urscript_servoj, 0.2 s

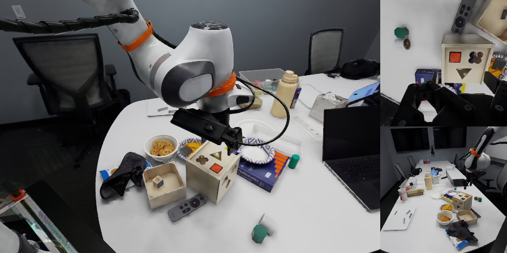R joints -3 8 -17 -142 6 159 -19, 485 -185 231, 15 -6 -99, 14 99 -4, 87. Camera 81 -339 632, 68 42 -60, 52 -85 0
servoj([-0.0558, 0.1435, -0.2942, -2.4751, 0.1089, 2.7827, -0.3277])
rq_move(2)

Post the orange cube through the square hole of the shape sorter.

halt
